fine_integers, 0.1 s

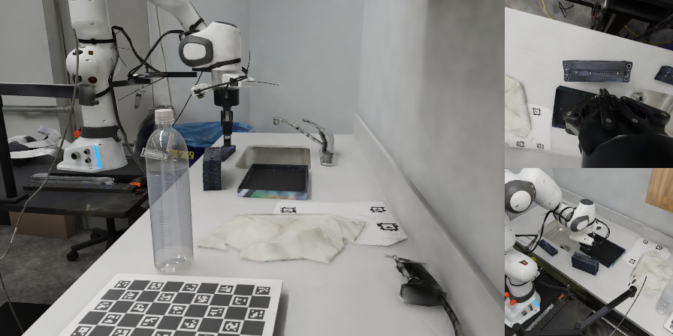R 431 -79 120, -2 0 -100, -19 98 1, 5. Camera 635 -1264 387, -10 95 -28, 99 11 -1
43065,-7934,11989,3019,-31089,-57,491

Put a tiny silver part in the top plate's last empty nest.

39415,-8097,12424,2870,-31186,46,0
